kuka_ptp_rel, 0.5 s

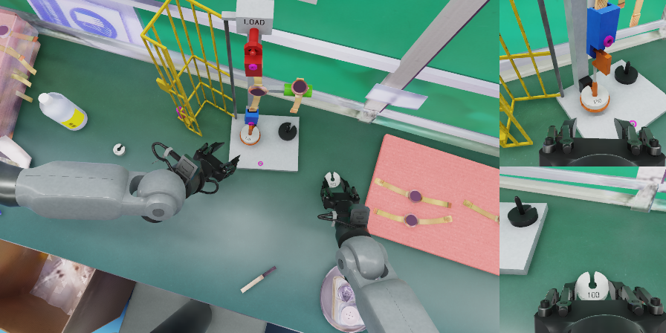R joints -22 21 -47 95 78 -11 13, 552 -309 17, 68 21 -71, 30 -95 0, 45. L joints -2 -57 65 -103 -97 18 -55, 531 -13 101, 66 -26 -70, -37 -93 -1, 55. Camera 295 -137 997, 23 7 -97, 28 -96 0

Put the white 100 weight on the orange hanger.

R: PTP_REL {A1 1.27, A2 -1.51, A3 1.07, A4 4.15, A5 1.57, A6 -2.73, A7 2.38}
R: GRIP(0.0)
L: PTP_REL {A1 1.02, A2 5.09, A3 1.28, A4 -3.19, A5 3.52, A6 -2.17, A7 2.01}
L: GRIP(53.6)
